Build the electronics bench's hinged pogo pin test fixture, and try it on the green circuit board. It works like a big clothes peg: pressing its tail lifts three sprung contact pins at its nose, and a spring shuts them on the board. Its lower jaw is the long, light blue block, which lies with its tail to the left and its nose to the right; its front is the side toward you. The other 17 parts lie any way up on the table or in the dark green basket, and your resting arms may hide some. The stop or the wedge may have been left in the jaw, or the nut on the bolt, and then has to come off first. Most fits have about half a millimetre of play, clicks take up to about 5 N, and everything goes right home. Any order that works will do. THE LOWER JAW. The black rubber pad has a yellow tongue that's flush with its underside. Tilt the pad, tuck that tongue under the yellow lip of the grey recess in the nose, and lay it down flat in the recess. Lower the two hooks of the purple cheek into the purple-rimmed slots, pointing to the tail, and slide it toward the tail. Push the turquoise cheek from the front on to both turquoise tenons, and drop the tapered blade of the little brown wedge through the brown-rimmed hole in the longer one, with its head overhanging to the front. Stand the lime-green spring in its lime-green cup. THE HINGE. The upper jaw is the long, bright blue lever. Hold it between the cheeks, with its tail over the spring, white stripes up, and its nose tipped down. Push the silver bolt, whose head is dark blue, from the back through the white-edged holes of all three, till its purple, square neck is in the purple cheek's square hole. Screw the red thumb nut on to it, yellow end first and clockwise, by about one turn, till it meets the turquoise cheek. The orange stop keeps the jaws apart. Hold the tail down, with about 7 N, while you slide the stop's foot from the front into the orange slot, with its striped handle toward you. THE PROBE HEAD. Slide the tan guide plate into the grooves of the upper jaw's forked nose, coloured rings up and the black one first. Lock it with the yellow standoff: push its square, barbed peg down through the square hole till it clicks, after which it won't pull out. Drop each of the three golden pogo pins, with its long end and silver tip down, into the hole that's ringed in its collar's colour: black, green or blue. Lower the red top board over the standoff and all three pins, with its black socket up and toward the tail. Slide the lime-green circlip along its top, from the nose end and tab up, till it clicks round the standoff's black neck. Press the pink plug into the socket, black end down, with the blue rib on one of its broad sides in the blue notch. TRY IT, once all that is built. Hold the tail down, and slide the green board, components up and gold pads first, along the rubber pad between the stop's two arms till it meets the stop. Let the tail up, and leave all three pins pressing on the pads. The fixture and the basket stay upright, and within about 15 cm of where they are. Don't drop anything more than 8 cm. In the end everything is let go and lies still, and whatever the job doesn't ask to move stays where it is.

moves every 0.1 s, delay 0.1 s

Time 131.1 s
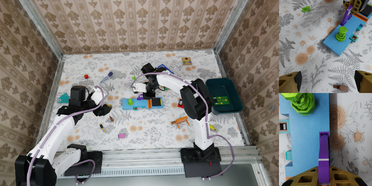C561 R495725367466594499497500600008 L445701347554567551569500427067

R499505498499499499500
R494504498499499500500
R492503498499499502500
R490502499
R488500500499499503500
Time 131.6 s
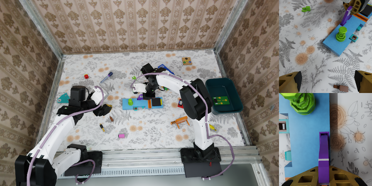C561 R495726367467594499497500600008 L445701347554567551569500427067

R486499499499499504500
R483498500500498505500
R481497500500498506500
R482498500500498505500
R484497500499499505500
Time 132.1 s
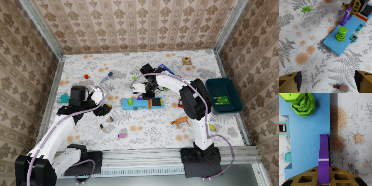C561 R494726367467594499496499600008 L445701347554567551569500427067

R485497500499499505500
R485497500499499505500
R485497500499499505500
R485497500499499505500
R485498500499499505500
R485498500500499505500
